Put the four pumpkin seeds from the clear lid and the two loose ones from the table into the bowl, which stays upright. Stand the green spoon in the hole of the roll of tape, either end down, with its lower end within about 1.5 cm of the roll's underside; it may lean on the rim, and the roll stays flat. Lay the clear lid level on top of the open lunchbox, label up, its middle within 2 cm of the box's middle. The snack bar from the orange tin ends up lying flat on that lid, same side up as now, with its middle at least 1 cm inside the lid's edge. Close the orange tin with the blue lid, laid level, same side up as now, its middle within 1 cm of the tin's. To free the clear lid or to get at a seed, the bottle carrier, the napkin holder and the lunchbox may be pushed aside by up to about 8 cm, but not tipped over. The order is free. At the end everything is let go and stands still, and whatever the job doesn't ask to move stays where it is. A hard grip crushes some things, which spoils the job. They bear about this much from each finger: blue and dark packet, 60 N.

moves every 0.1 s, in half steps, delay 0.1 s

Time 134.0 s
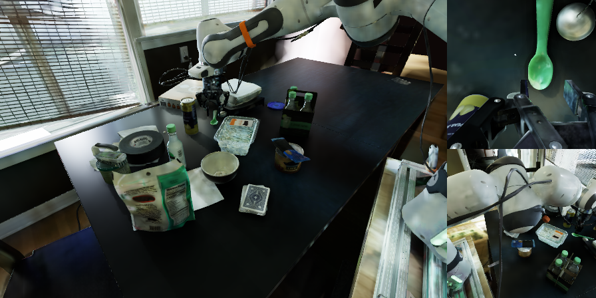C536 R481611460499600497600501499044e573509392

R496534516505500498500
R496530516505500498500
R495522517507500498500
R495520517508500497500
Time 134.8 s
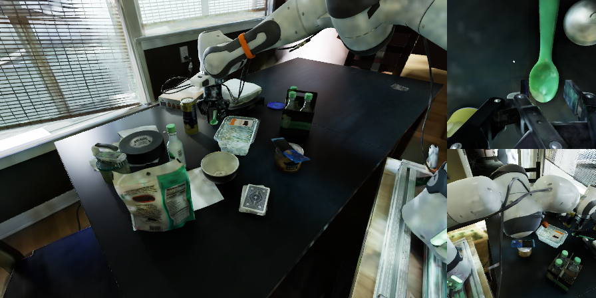C536 R481617461499600497600501498044e571514392

R499514513505498498500
R499516513507498498500
R499512514508498497500
R501508513508498497500
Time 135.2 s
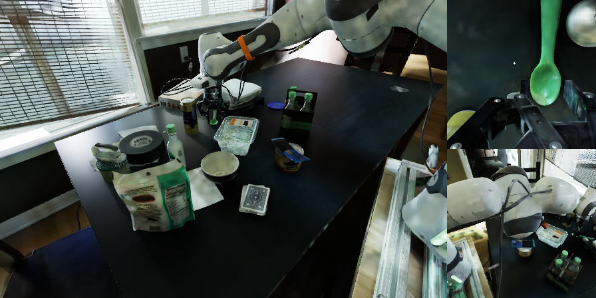C536 R481619461499600497600501499044e571515392

R499506513506500496500
R499504513506500496500
R499502513506500496500
R499502513506500496500
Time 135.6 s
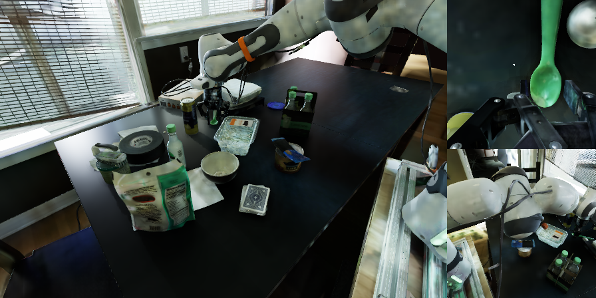C536 R481619461499600498600501499044e571515392

R500502511
R499502508
R500502504
hold
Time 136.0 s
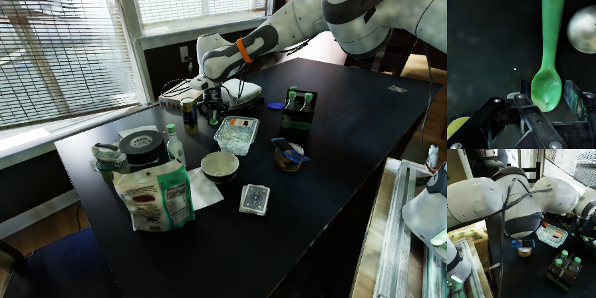C536 R481620462500600500600500499044e570515392

hold
hold
hold
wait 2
R501500498500500500460
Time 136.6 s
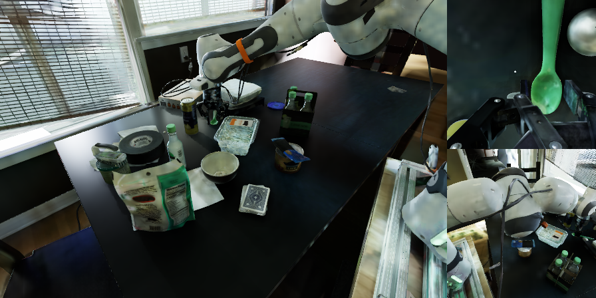C536 R481620462500600500600500499044e569516391

R501500498500500500460
R501500496500500500460
R501502496498500499467
R501502496498500499468
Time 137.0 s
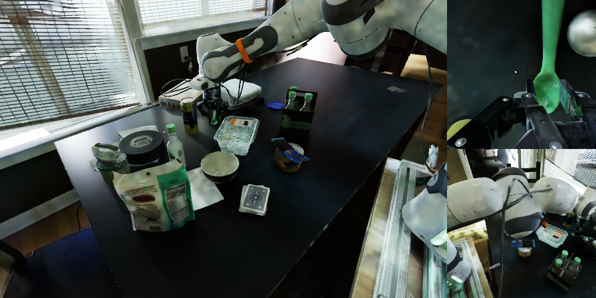C536 R481619463500600500600500499032e569516391

R501502496498500499468
R501502496
R501502496
R501502496
R501502496
R501502496
R501502496
R501502496
